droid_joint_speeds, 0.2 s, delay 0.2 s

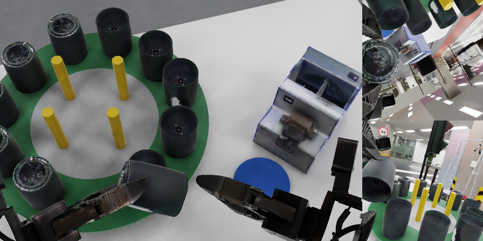R joints 19 -30 -1 -127 -105 41 -9, 373 -51 203, 58 79 -19, 11 -31 -94, 95. L joints 1 35 -7 -114 91 51 -11, 392 24 196, 38 -92 -13, -37 -28 88, 69. Camera 122 13 838, 49 -9 -87, -17 -98 0

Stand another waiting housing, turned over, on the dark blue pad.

[0.19, 0.09, -0.09, 0.07, -0.21, 0.00, 0.26, 0.00, 0.38, -0.38, 0.04, -0.19, 0.33, -0.33, 0.43, 0.51]
